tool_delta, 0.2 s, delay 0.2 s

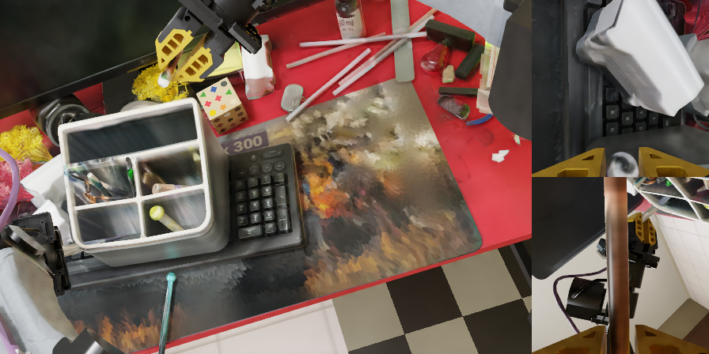R -224 453 416, -82 41 -40, 55 74 -37, 10. L -451 603 275, -39 82 43, -10 -50 86, 13. Camera 735, -22 84 49, 97 26 0

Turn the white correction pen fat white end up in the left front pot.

R500500500500500500490 L518499486500497501487
